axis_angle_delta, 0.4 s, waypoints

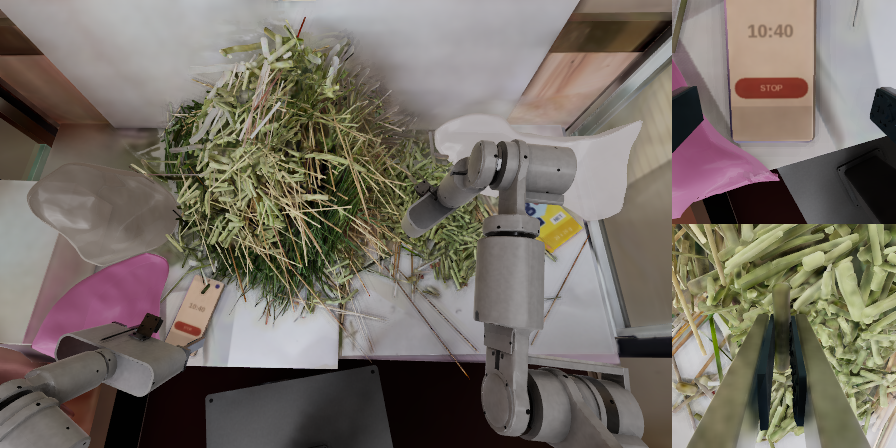R 573 -412 89, 17 -5 -98, 43 -89 12, 7. L 423 133 75, 26 -14 -96, -46 -89 0, 94. Base. Camera 332 -197 776, 35 -3 -94, -16 -99 -3

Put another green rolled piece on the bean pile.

right position: 1.3 -2.3 1.2; gripper: 0.0
left position: 0.0 0.0 0.0; rotation: -0.52 -0.01 0.86 0.1
